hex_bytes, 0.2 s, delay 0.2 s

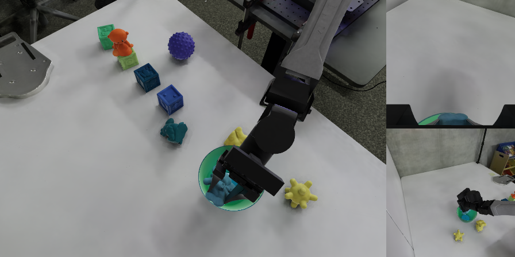R 48 530 110, -57 51 -64, -81 -19 56, 35. Camera 627, -1 89 45, 100 1 0

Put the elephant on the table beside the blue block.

87F8167E080984880899A
